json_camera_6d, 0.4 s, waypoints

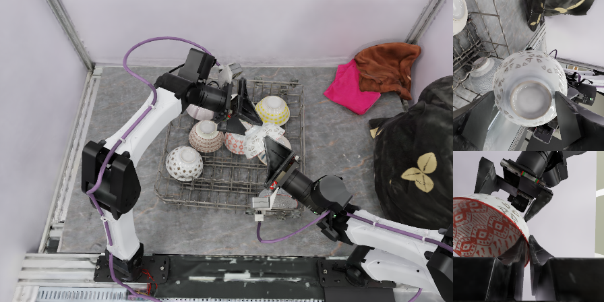R 96 -20 794, -78 -61 15, -4 -20 -98, 6. L 60 -67 853, 89 25 38, 44 -25 -86, 73. Camera 978, -2 -48 -88
{"right": {"position": [0.096, -0.020, 0.794], "rotation": [-0.626, 0.769, -0.131, -0.039, -0.199, -0.979], "gripper": 0.006}, "left": {"position": [0.060, -0.067, 0.853], "rotation": [0.124, -0.936, 0.330, 0.439, -0.246, -0.864], "gripper": 0.073}}

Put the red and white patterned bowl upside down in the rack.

{"right": {"position": [0.096, -0.020, 0.792], "rotation": [-0.626, 0.769, -0.130, -0.034, -0.193, -0.981], "gripper": 0.000}, "left": {"position": [0.066, -0.064, 0.845], "rotation": [0.118, -0.945, 0.305, 0.435, -0.227, -0.871], "gripper": 0.074}}
